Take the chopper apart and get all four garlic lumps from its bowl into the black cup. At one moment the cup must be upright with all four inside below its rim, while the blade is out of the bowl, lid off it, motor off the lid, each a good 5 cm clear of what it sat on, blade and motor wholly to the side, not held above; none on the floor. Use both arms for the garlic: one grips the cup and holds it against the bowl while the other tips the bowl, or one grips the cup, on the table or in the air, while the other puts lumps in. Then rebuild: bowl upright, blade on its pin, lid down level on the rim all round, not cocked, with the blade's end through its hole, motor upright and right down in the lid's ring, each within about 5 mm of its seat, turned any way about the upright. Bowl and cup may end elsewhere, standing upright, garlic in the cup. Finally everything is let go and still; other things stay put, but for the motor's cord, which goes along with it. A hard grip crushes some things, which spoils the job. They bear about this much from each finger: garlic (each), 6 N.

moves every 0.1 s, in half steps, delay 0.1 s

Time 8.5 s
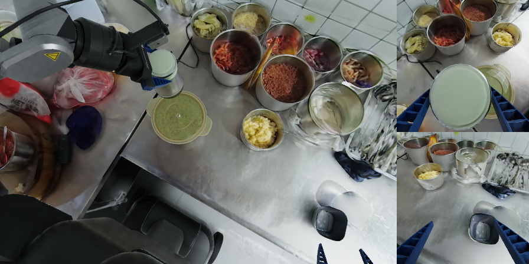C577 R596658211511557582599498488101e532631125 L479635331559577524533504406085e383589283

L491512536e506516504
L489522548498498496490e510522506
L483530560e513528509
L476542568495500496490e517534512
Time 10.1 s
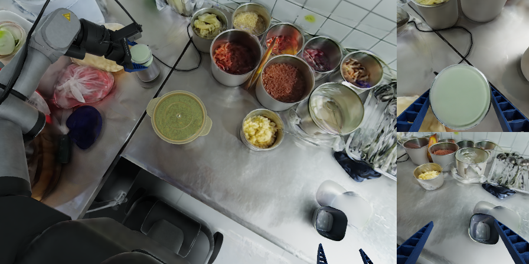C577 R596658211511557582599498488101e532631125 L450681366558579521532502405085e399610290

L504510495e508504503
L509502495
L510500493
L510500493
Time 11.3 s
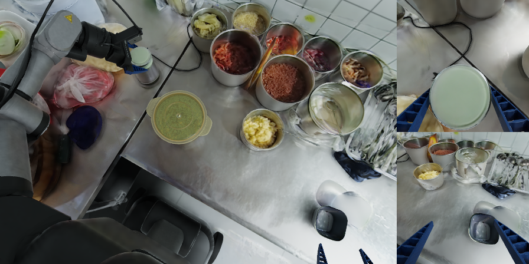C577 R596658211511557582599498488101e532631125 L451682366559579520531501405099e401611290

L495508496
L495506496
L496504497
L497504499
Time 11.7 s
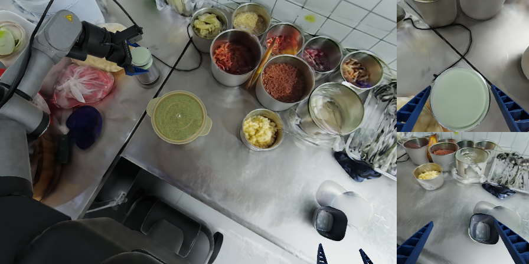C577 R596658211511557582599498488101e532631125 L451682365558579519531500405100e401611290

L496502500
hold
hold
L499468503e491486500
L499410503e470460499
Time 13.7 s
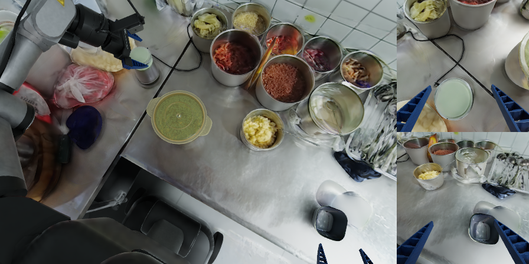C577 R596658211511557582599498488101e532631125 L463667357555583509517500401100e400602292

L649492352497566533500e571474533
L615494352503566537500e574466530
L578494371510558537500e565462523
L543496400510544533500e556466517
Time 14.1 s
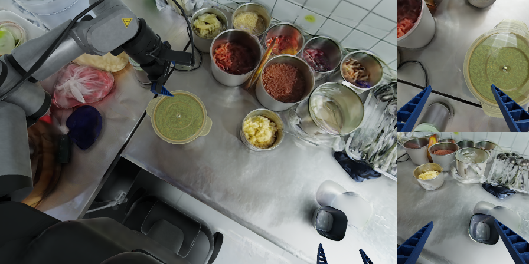C577 R596658211511557582599498488101e532631125 L485665329531595491474499403100e412597297

L523498439508528521500e536478509
L510500475505512509500e517492503
L504502491
L506504495
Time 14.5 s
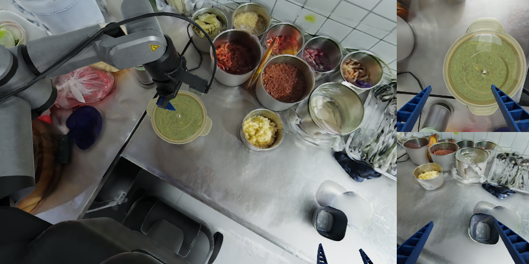C577 R596658211511557582599498488101e532631125 L487665322521598492463500407100e417593299

L508504494
L505502493
L503502496
hold
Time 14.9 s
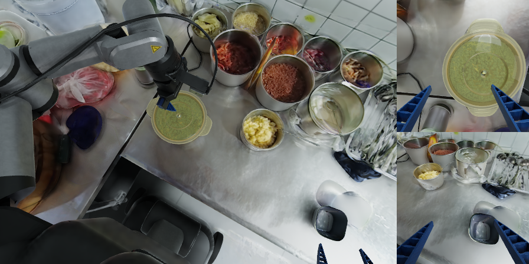C577 R596658211511557582599498488101e532631125 L488665321521597492463500407100e417593299

hold
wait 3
L502502499500500500460
L502506499500500500460
L502508499500500500460
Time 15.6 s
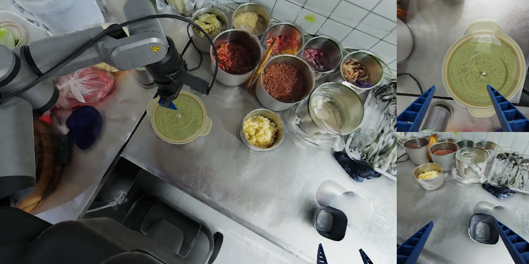C577 R596658211511557582599498488101e532631125 L488665321521597492462500407067e418593299

L501508497500500500475e501480502
L501510497500500500487e501476502
L492504506
L494504505
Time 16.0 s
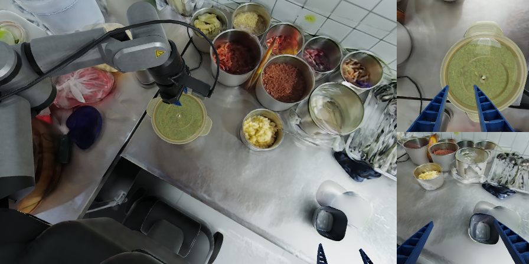C577 R596658211511557582599498488101e532631125 L489667320521597491462500408042e418591299

L496504505
L496502505
L495502503e498488501
L496500502e498488501
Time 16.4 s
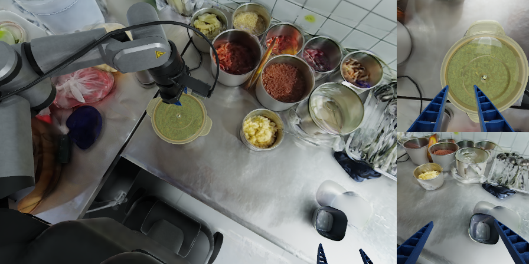C577 R596658211511557582599498488101e532631125 L490668320521597491462500408042e418591299

L494496505
L494496505
L495500503
hold
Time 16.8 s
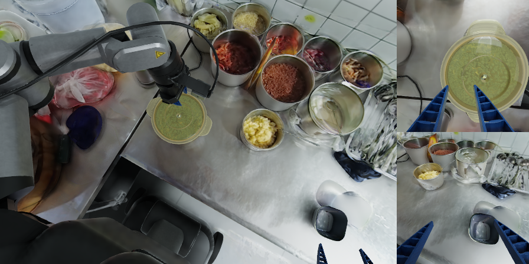C577 R596658211511557582599498488101e532631125 L489668321521597492462500407042e418590299

hold
hold
hold
L504516498e504508500
L510550493e512524501
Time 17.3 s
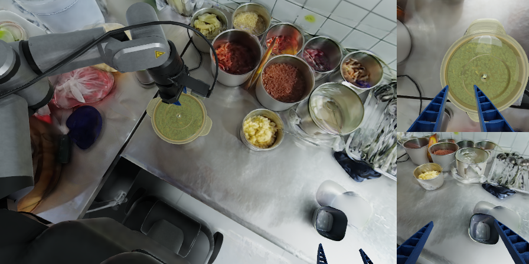C577 R596658211511557582599498488101e532631125 L489668321521597492463501407042e418590299

L512562485e513530500
L509538482e512520501
L504512491
L504504495
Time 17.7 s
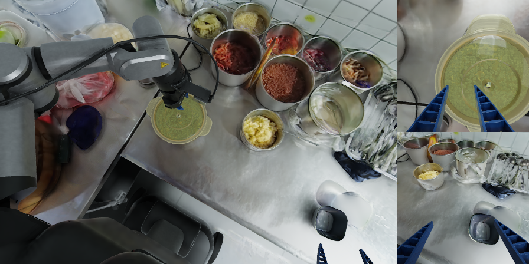C577 R596658211511557582599498488101e532631125 L490676320521598492463501407042e419593299

L504504495
L504504494
L504504494
L504502495
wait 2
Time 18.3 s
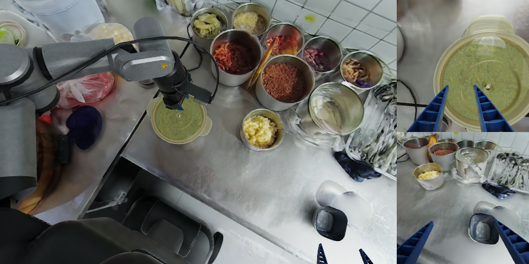C577 R596658211511557582599498488101e532631125 L490676319521597492462500407042e420593299

hold
hold
L500500500500500500460
L500500500500500500460
L500500500500500500473
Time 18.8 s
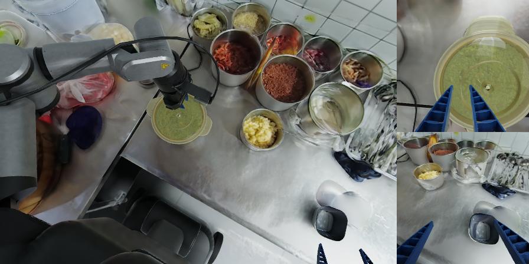C577 R596658211511557582599498488101e532631125 L491676319521597492462500407006e420593299

L500500500500500500493
hold
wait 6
L500492500
L500482500
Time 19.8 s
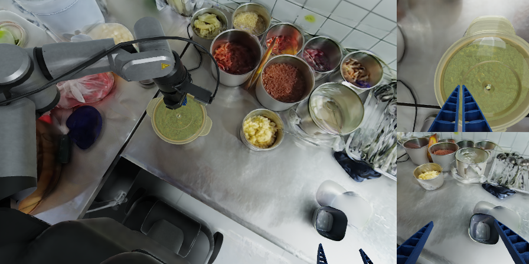C577 R596658211511557582599498488101e532631125 L490676319521598492462500407004e420593299

L500476500
L500472504
L497472508
L498472510
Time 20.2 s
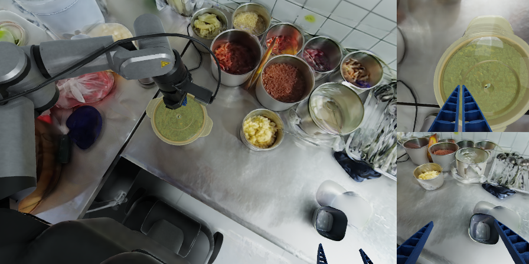C577 R596658211511557582599498488101e532631125 L491672318520597491462499408004e420591300

L497482508e498476501
L497490508e498480501
L494494510
L497494508
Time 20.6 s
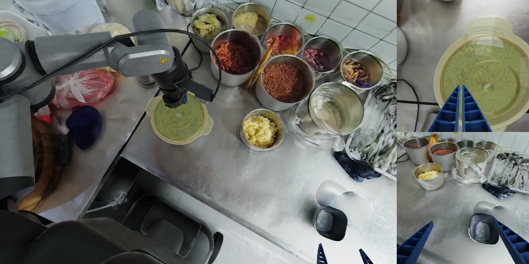C577 R596658211511557582599498488101e532631125 L491670318521597491462499408004e420589300

L497496508
L496496506
L496496506
L499498503
hold
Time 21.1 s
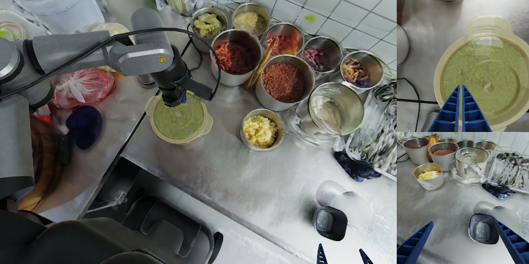C577 R596658211511557582599498488101e532631125 L491670319521597492462500407004e420588300

hold
L509496491e504500500
L534486465497500499497e519498502
L566474426495504498497e538498503
L589466388492508497497e554498504
L590460369495510498497e562494502
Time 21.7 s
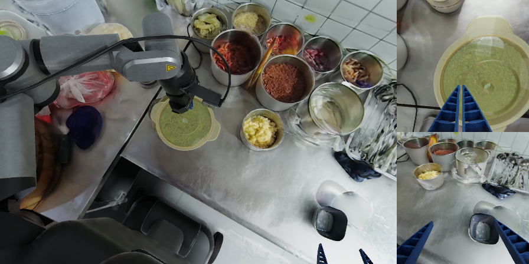C577 R596658211511557582599498488101e532631125 L501665307521597489463497407004e426588300

L580456363497510499497e564492499
L565456364497510499497e563492497
L547462380500508500497e557492493
L530472404500508500497e546492494
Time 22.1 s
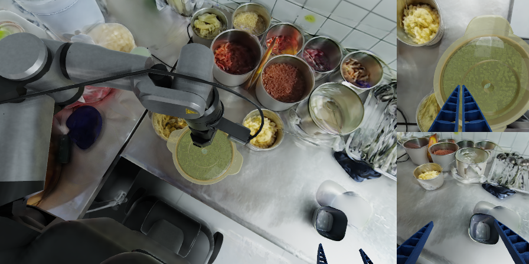C577 R596658211511557582599498488101e532631125 L514657281521597487460496408004e436586300

L517484437500506500497e529494496
L507494474e514498497
L503498489
L504500494
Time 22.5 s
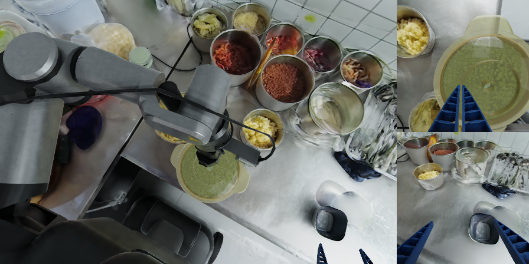C577 R596658211511557582599498488101e532631125 L515655274520597487459496409004e441585299

L504500494
L504500494
L502500495
L503500496
L501500497
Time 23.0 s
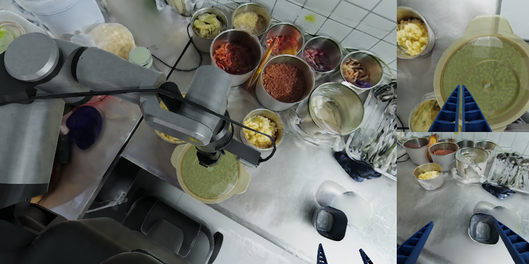C577 R596658211511557582599498488101e532631125 L516655273520597486458496409004e441586299

L507514501e504512500
L525550505499498498497e518538495
L543598505497494499497e533572490
L547640499498492501497e545600477
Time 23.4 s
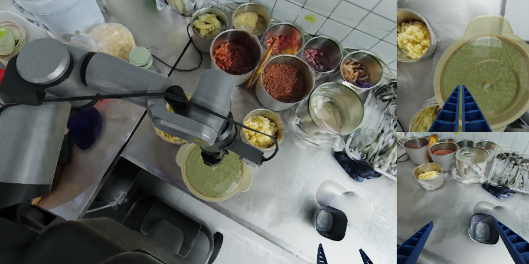C577 R596658211511557582599498488101e532631125 L523668275522597488460498408004e446596296

L542666485499494503497e547616465
L530672471500496504497e543618451
L519658461501498506497e535606446
L508626458e526584449
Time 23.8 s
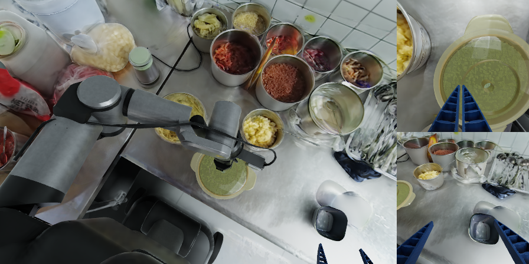C577 R596658211511557582599498488101e532631125 L529697272521597490462499407004e453613290

L502578468e514552466
L499534485e503522485
L500510496
hold
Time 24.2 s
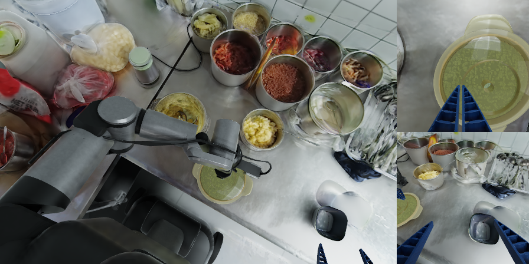C577 R596658211511557582599498488101e532631125 L530706268520597490462498407004e456621285

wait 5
L499500498500500500539
L499500498501500502539
L499500498501500502528
L498500501502500499508
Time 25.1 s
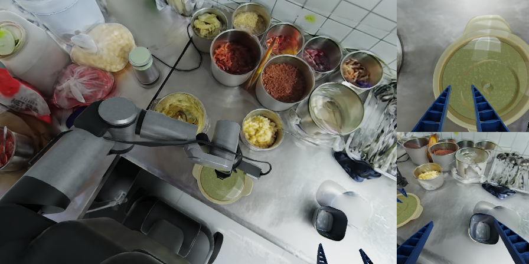C577 R596658211511557582599498488101e532631125 L530707267519598489462497407041e456622285

hold
L497500504
L497500508
L496500506
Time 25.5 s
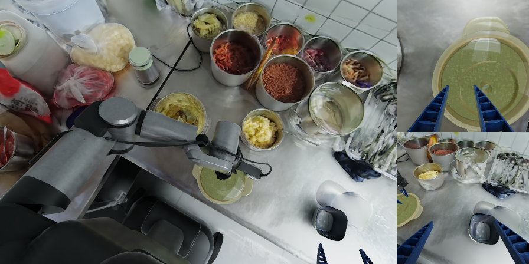C577 R596658211511557582599498488101e532631125 L530706267520597490462498407041e456622285

L497500504
hold
hold
L505460502e504480512
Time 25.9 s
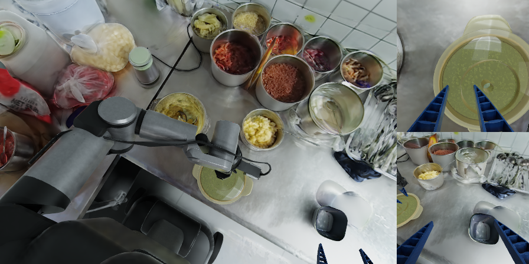C577 R596658211511557582599498488101e532631125 L530706268520597490462498407041e456619286

L510370506498498501500e504432534
L510298506e503394546
L505324504504504495500e500406536
L503416501504504495500e499454516
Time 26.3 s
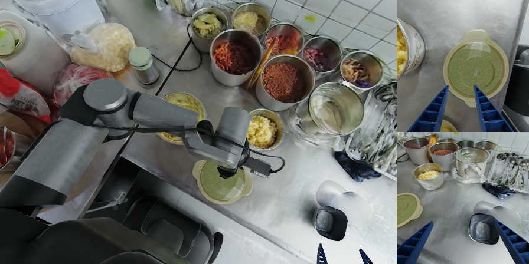C577 R596658211511557582599498488101e532631125 L530676268519598490463497407041e456609291

L502480499
hold
hold
hold
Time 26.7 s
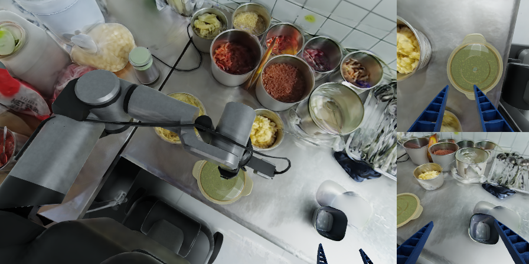C577 R596658211511557582599498488101e532631125 L530674268520597490462498407041e454604293

L494498510497500499500e491500505
L475498535494500496500e461502515
L450498566488500495500e423506526
L424496588487500493500e393504528
L407494599490498489500e372500522
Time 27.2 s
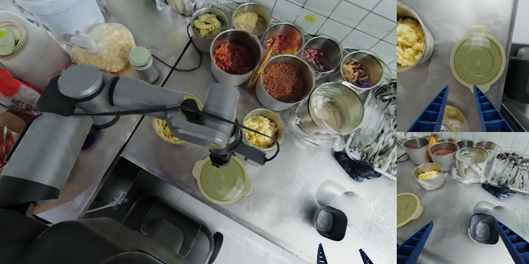C577 R596658211511557582599498488101e532631125 L518673282524595483460493409041e438604296

L397492597494498488500e367494512
L399492587496498488500e379488501
L415492566498498492500e405486494
L446494539e441490494
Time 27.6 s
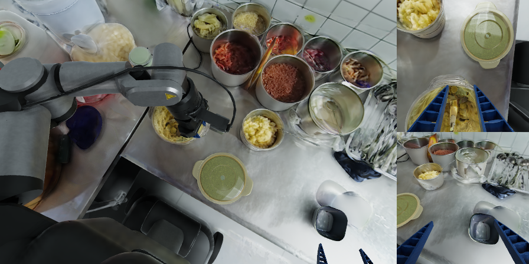C577 R596658211511557582599498488101e532631125 L500671297530593481460494409041e420603298

L480498514e476496497
hold
hold
hold
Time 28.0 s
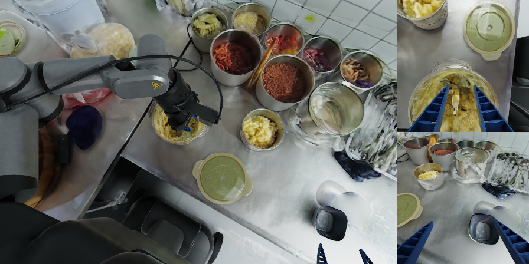C577 R596658211511557582599498488101e532631125 L498671299531593481460494409041e413602297

hold
L489502505500500496500e482500496
L464504523497498490500e452498489
L432506543497496486500e424494478
L416508556499494485500e413490470
L415506554503492487500e422486470
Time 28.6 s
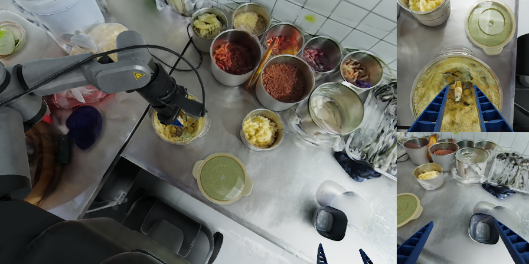C577 R596658211511557582599498488101e532631125 L487672306540589480460497408041e404601294

L441502539504494494500e449486479
L474502515e480494492
hold
hold
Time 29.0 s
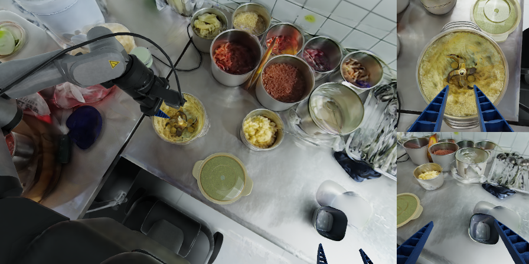C577 R596658211511557582599498488101e532631125 L480672311543588482462500407041e396600291

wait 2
L515528495e511516503
L543584483e535544507
L553600467e544554507
L530554471e524530503
